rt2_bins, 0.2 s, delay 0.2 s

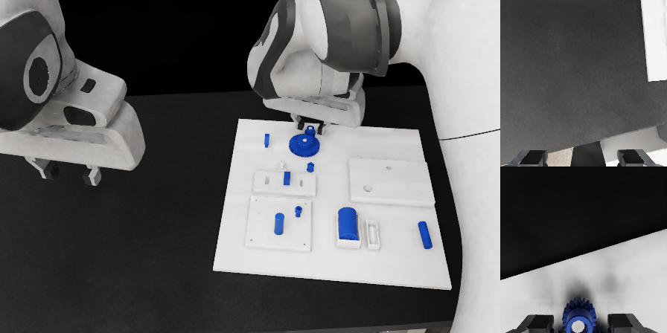R 650 -187 31, 0 -2 -100, -45 -89 2, 33. L 332 191 257, 0 0 -100, -26 -97 0, 43. Camera -121 3 710, 70 -6 -71, -8 -100 0

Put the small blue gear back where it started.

0 128 128 128 128 128 128 141 128 128 128 128 128 128 114
